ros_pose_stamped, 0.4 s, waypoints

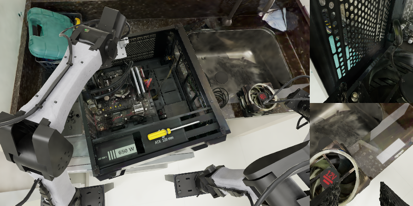R 234 -577 169, 53 -40 -75, -65 -76 -5, 43. L 464 121 191, 53 37 -76, -78 -13 -61, 15. Camera 60 -2 739, 34 -12 -93, -13 -99 8
right_pose: {position: {x: 0.2344, y: -0.5768, z: 0.1689}, orientation: {x: 0.874, y: -0.333, z: 0.339, w: 0.100}}
right_gripper: {position: 0.0432}
left_pose: {position: {x: 0.4643, y: 0.1213, z: 0.1907}, orientation: {x: -0.745, y: 0.572, z: -0.104, w: 0.327}}
left_gripper: {position: 0.0150}

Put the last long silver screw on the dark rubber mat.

right_pose: {position: {x: 0.2345, y: -0.5768, z: 0.1690}, orientation: {x: 0.874, y: -0.332, z: 0.339, w: 0.100}}
right_gripper: {position: 0.0433}
left_pose: {position: {x: 0.4635, y: 0.1212, z: 0.1877}, orientation: {x: -0.745, y: 0.574, z: -0.102, w: 0.324}}
left_gripper: {position: 0.0029}
